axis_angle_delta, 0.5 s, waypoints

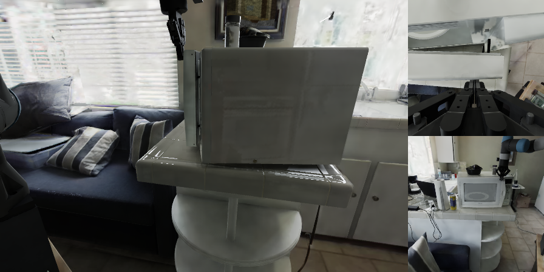R 481 -93 302, 6 -11 -99, -86 -51 0, 1. Camera 13 -541 277, 75 57 -34, 61 -79 1

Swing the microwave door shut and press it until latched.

position: 0.5 -1.1 -0.1; rotation: 0.11 0.10 0.99 1.6; gripper: 0.0
